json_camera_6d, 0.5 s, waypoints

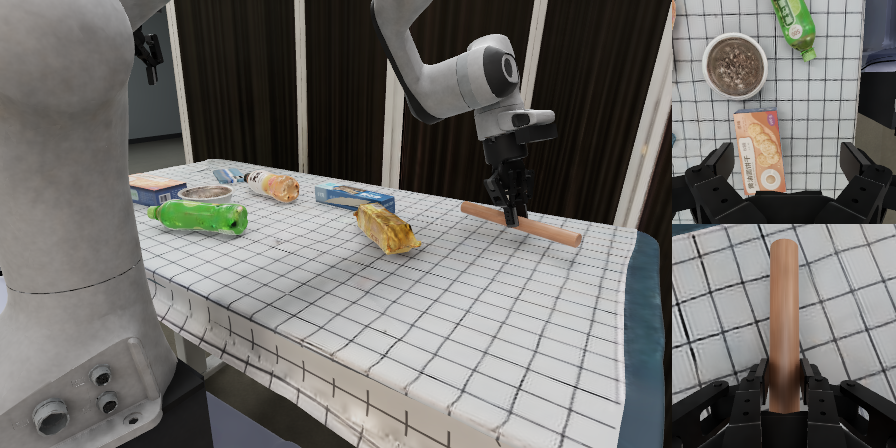R 347 -16 775, 19 98 6, -82 20 -54, 25. L -438 -304 865, 2 94 33, -60 27 -76, 85. Camera 310, 0 -94 -35
{"right": {"position": [0.347, -0.016, 0.775], "rotation": [0.545, -0.054, -0.837, -0.816, 0.197, -0.544], "gripper": 0.025}, "left": {"position": [-0.438, -0.304, 0.865], "rotation": [0.803, 0.182, -0.567, -0.595, 0.274, -0.755], "gripper": 0.085}}

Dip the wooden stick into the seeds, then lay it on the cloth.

{"right": {"position": [0.206, -0.167, 0.758], "rotation": [0.714, 0.260, -0.651, -0.693, 0.132, -0.708], "gripper": 0.000}, "left": {"position": [-0.438, -0.304, 0.865], "rotation": [0.803, 0.182, -0.567, -0.595, 0.274, -0.755], "gripper": 0.085}}
